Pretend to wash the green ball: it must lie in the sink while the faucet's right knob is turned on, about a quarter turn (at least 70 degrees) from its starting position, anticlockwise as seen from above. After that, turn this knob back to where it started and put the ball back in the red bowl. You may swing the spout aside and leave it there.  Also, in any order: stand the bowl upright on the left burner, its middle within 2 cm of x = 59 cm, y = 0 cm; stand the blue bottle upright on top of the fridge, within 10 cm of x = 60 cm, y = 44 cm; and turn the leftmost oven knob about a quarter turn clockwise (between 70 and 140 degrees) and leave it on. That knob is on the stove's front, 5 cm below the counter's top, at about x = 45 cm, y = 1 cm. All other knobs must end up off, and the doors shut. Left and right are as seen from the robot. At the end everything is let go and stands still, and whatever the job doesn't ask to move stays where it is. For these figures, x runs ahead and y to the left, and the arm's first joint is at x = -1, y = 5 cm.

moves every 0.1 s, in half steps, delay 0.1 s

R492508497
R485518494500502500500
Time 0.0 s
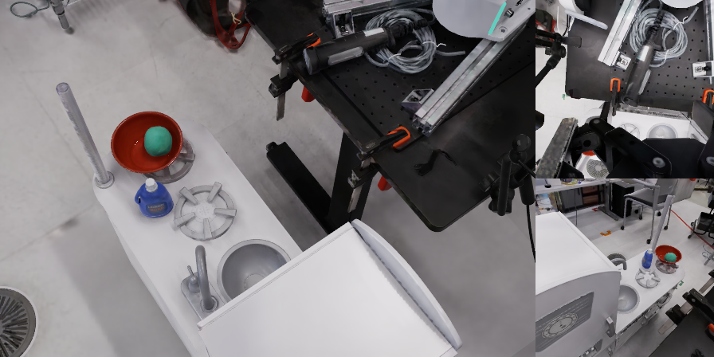C562 R539698452508598519567508427088e631597498

R460542484498506502500
R441566477498510502500
R416594467496516502500
R397614463498520500500
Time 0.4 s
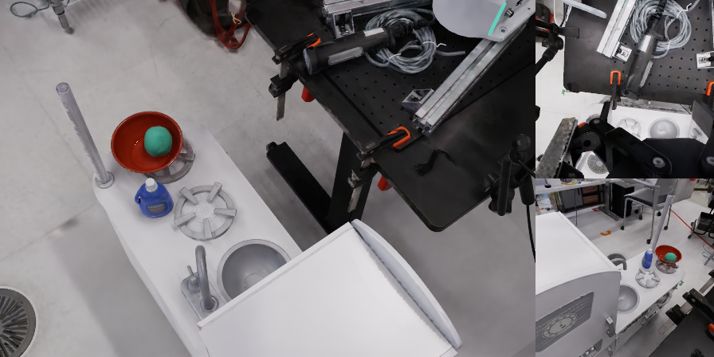C562 R532704448506599516566508425088e623594493

R385628459498522500500
R376632458500522498500
R370634454500522498500
R366634453500522498500
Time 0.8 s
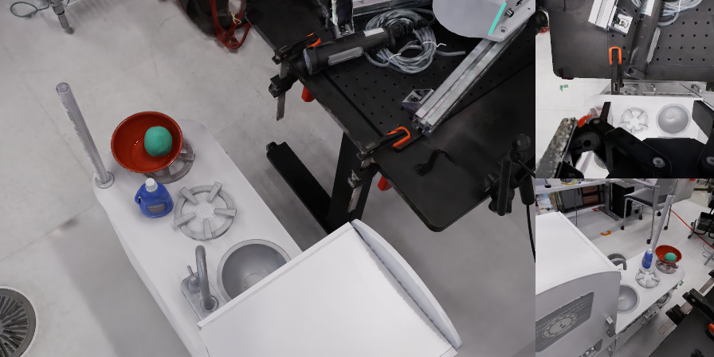C562 R518722442505599512558507419088e601589480

R364636451500522500500
R365636449498524500500
R365638447498524500500
R367638447496524500500
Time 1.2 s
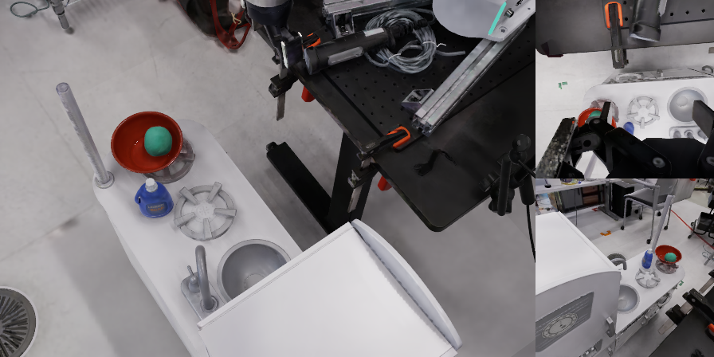C562 R501740436505599510550506414088e574594467

R365638445496524502500
R365638445494524503500
R365640445494522503500
R365640445494522503500
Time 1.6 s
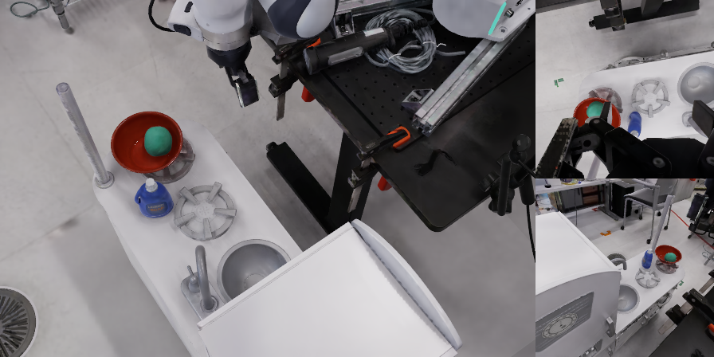C562 R484758429504600507542505409088e553607456

R365640443494522505500
R366640439494524505500
R366640437493524505500
R366640437493524505500
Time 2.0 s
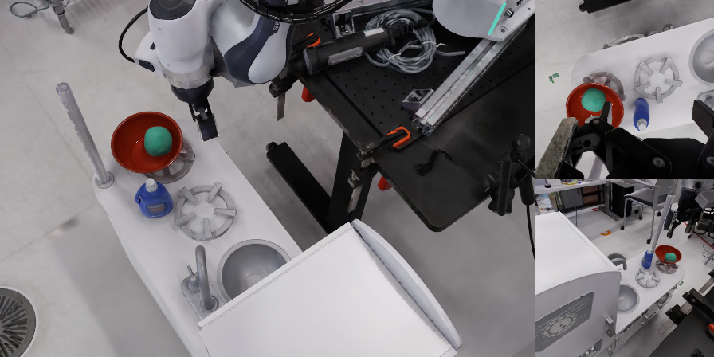C562 R467777423503600505533504406088e538625449

R370634440493522505500
R375628444492522503500
R394610450494518501500
R408592456494516501500
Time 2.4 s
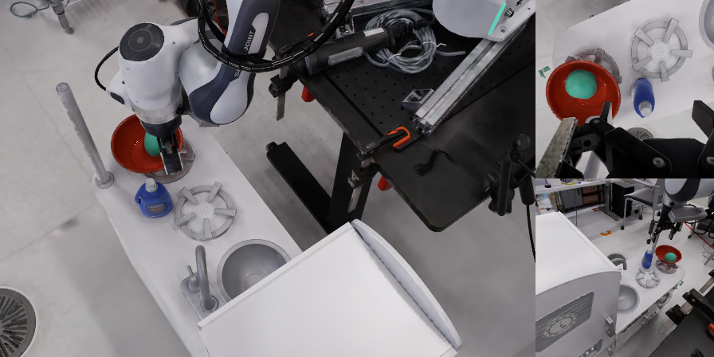C562 R452794416500600502525502403088e529645446

R430566466496514500500
R446546472496512498500
R465526480496508498500
R476512485498506496500
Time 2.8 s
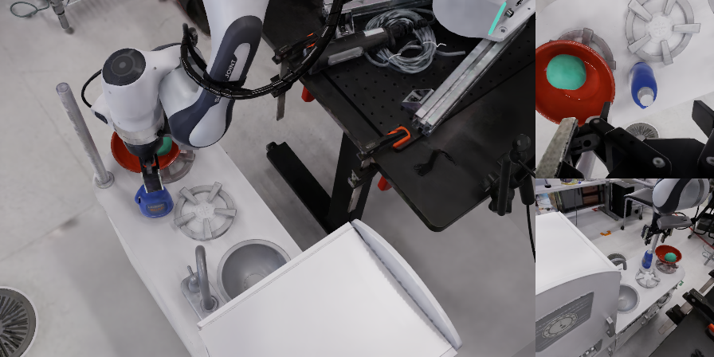C562 R444803413498600501521502402088e525658445

R487504489498506496500
R493500491498506496500
R495500493498506496500
R497502494498504496500
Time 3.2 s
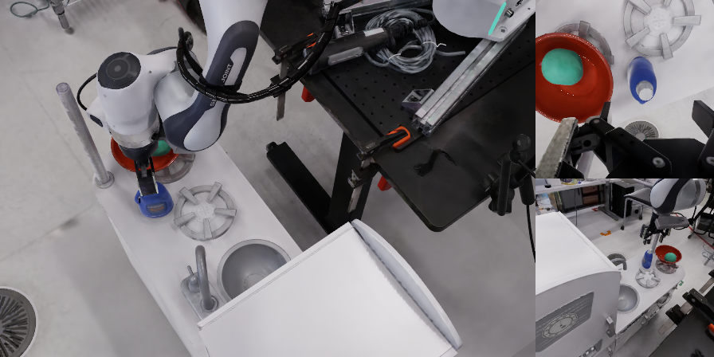C562 R442803412498600501520501402088e525661445

R498502496
hold
hold
hold
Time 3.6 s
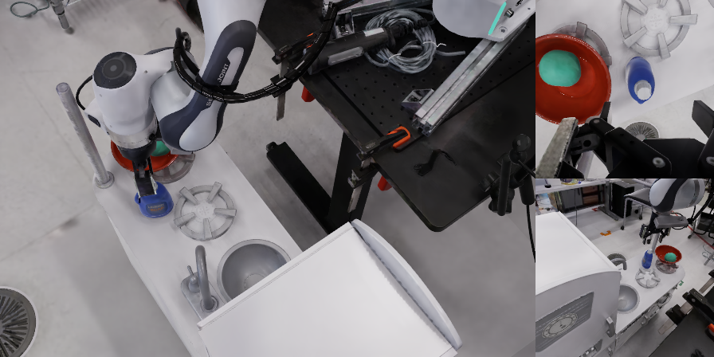C562 R442803412500600500519500402088e525662445

hold
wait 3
R498512500500504500500
R494526499500508500500
R492566499502512500500
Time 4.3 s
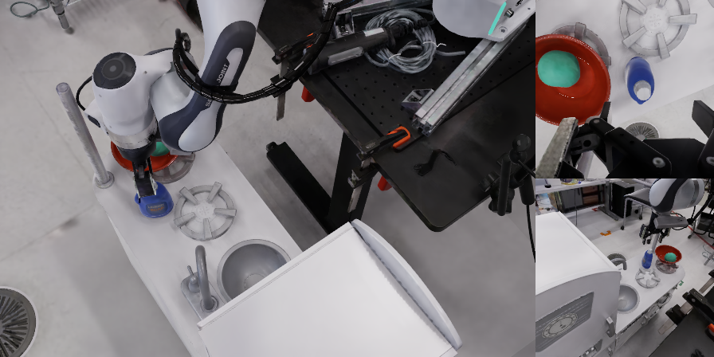C562 R442804411500600500517500402088e525664445

R488600499502514500500
R486616500502510502500
R484620502502506504500
R484596502
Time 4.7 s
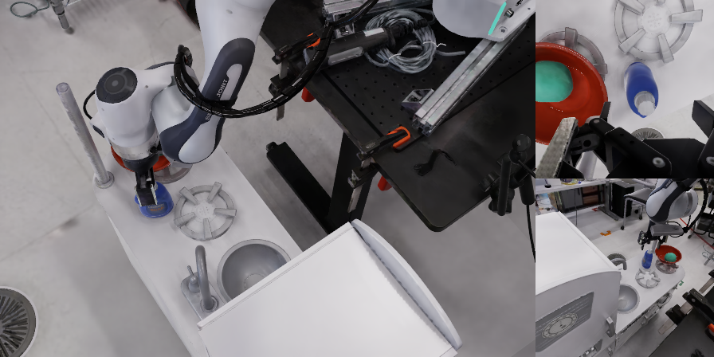C562 R443817411502600500512500401088e525675445

R482570500
R480538498
R480516498
R482502500500500502460
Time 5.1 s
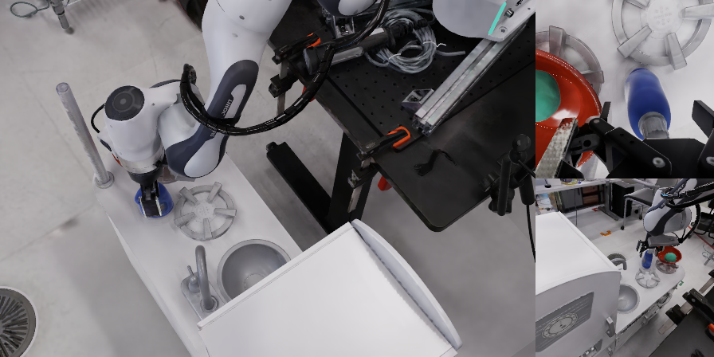C562 R442826411501600500512500401088e526686445

R486498504502500502460
R491498505502500502460
R494502505502500502460
R498504502502500502460
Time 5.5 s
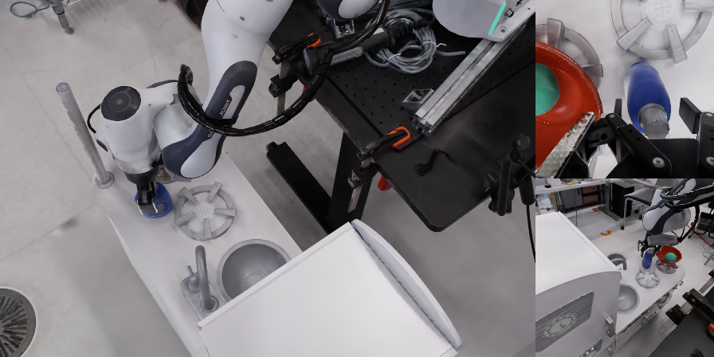C562 R440826411500600500512500401055e526687446

R500504502502500500460
R502502500500500500460
R502502500500500500460
R502502500500500500460
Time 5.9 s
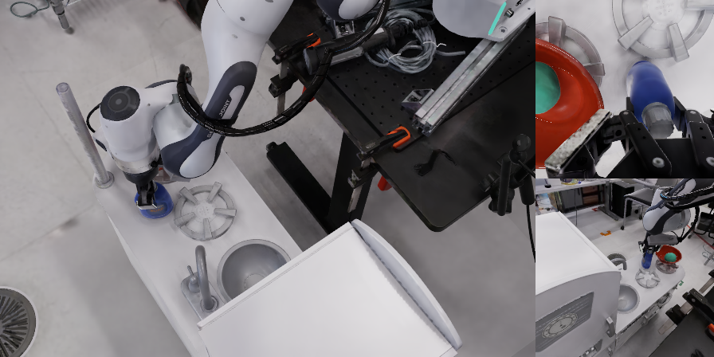C562 R440826411500600500512500401042e526688446

R502502500500500500460
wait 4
R502488500
R502472500
R502444500
R502414500
R502406502
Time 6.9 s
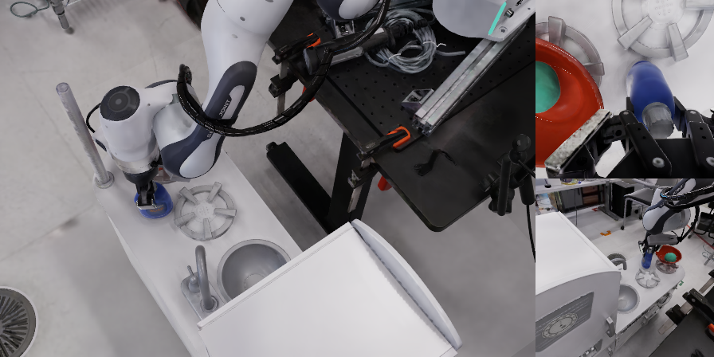C562 R440824411500600500512500401042e526685446

R506408503
R513430507
R517454508
R519470508
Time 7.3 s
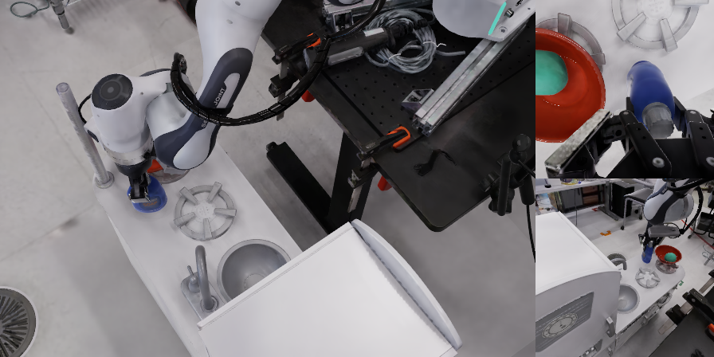C562 R439815411500600500511500401043e525678445

R515478506
R510478503
R508476501
R508476503
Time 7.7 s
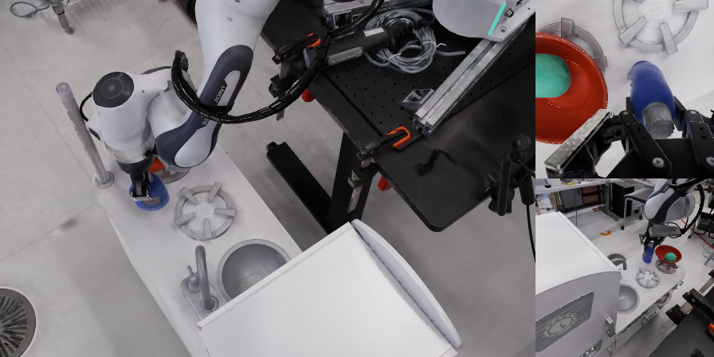C562 R439814411499600500511500401043e525675445

R515484504
R517496508
R517508506
R511512505
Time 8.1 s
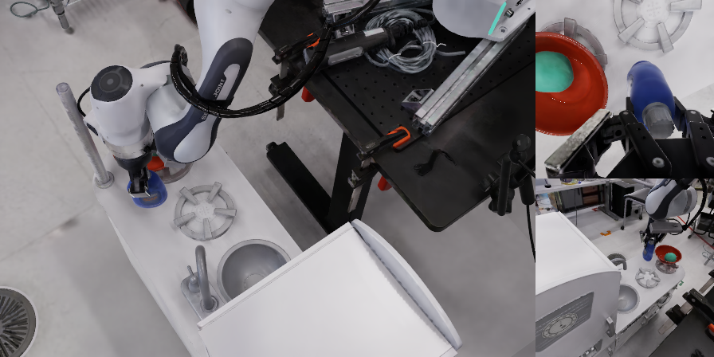C562 R440811411500600500511500401043e525672445

R504510502
R498506498
R494504497
R494502497
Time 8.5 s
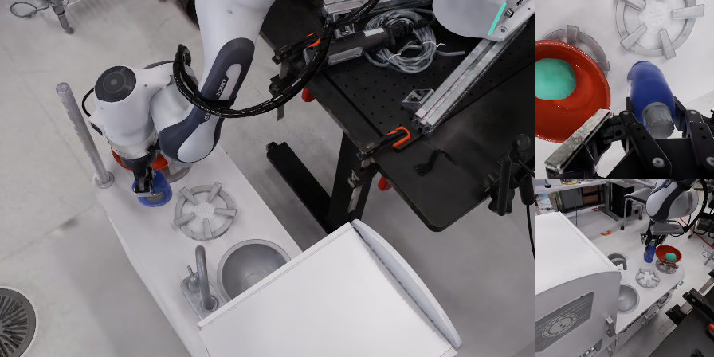C562 R441812412500600500511500401043e525671445

R494502497
R494502497
R494502497
R494502497
R496504496
R498506498
R500506498
R500506500
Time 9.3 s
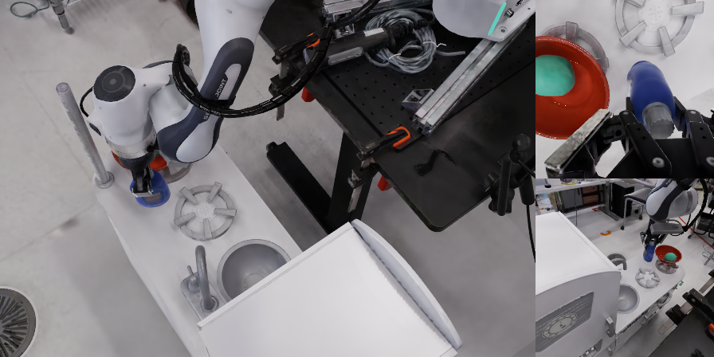C562 R440812411500600500512500401043e525672445

R500504500
hold
R506490495
R511480491
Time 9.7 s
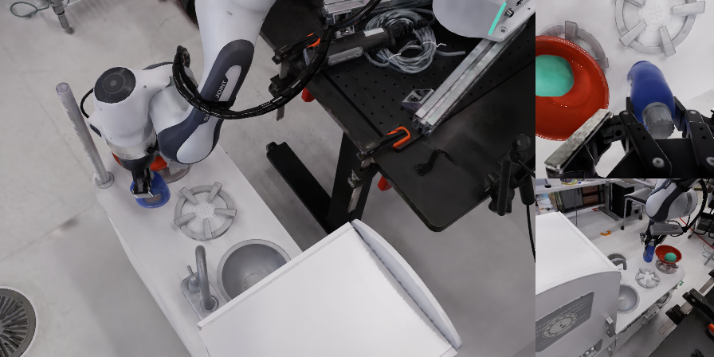C562 R440813411500600500512500401043e525672444

R525450475
R540420461500502500490
R558382447500506500490
R578352439502508498490
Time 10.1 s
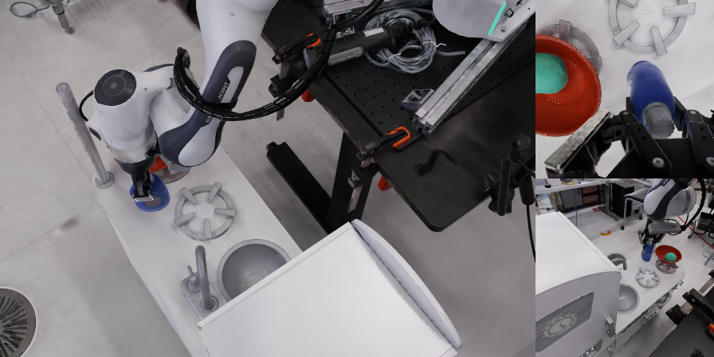C562 R441809407499600499513500401043e526669443

R592334439502510498490
R601326446504510498490
R606326456504512496490
R608330461506512495490
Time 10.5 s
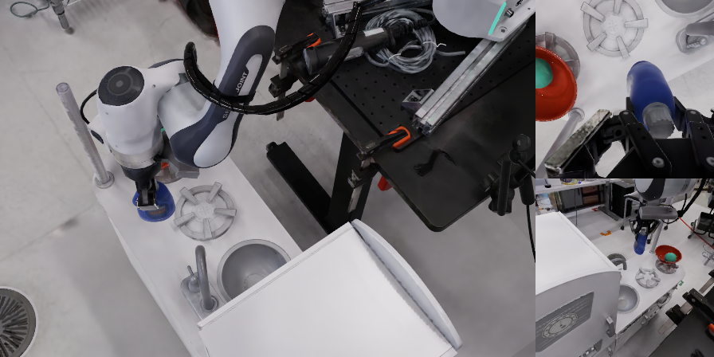C562 R449786391498600498512498401043e532649437

R611334465506512495490
R611336467506512495490
R609338465506512495490
R607338466506512495490
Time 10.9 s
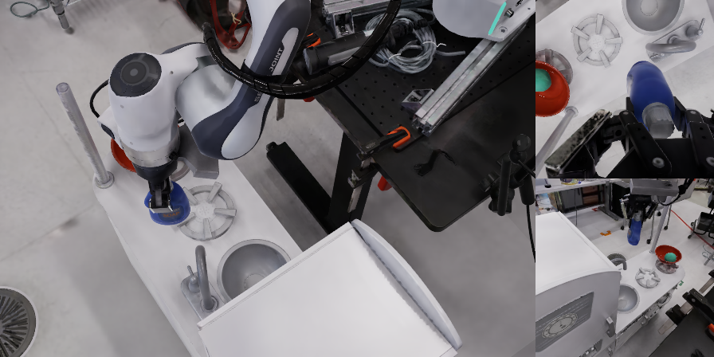C562 R459767382498600498510498401043e540633435

R605340466506512497490
R601340466506512497490
R601346464506512499490
R600352462506512499490
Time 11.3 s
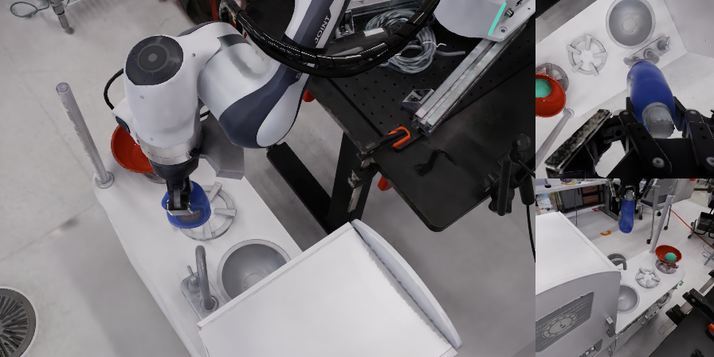C562 R470745370500600497507497400043e551619435

R605366454506512499490
R609380447508510501490
R613406435508510501490
R614426423508510503490
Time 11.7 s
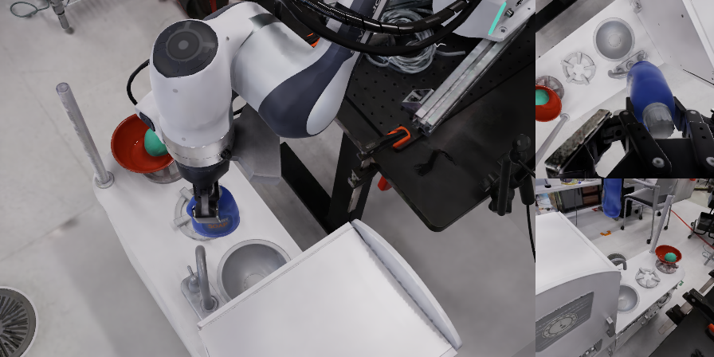C562 R486723356501600497504497400043e562610436

R614454408508510503490
R609474401508512503490
R605494395508512503490
R596508392508512503490
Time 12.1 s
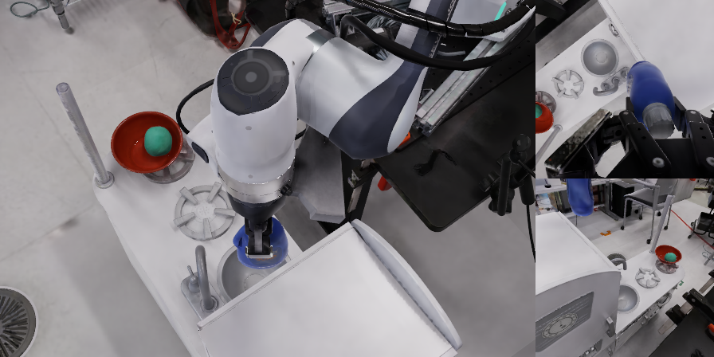C562 R505717338501600497502497400043e568609432

R583518398506510503490
R570524405506510503490
R546534430507508505490
R529540452507508505490
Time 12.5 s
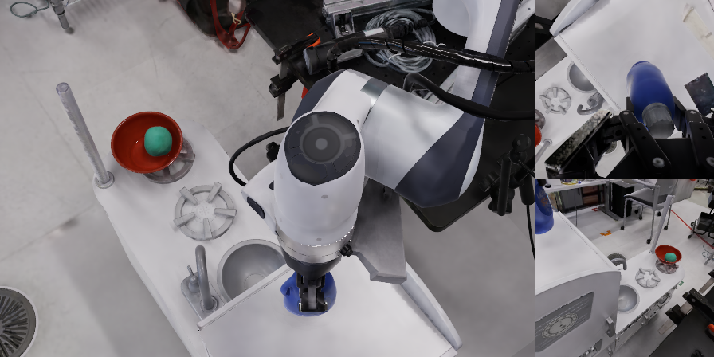C562 R518719324502600497500497400042e571613425

R508550479507508505490
R495556494507508505490
R488548503505506506490
R486538504503506506490
